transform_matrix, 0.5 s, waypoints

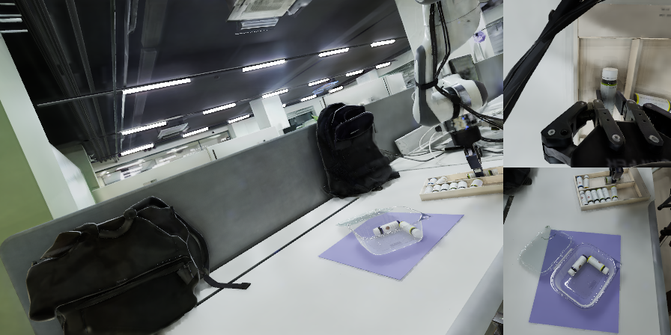R 398 -472 29, -3 -1 -100, -27 96 -1, 22. Camera 37 565 372, 87 -50 -5, -48 -80 -36
matrix: -0.963 -0.269 -0.027 0.398 -0.269 0.963 -0.013 -0.472 0.030 -0.006 -1.000 0.029; gripper: 0.022

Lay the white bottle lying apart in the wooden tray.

matrix: -0.966 -0.258 -0.001 0.407 -0.258 0.966 0.003 -0.476 0.000 0.003 -1.000 0.019; gripper: 0.000
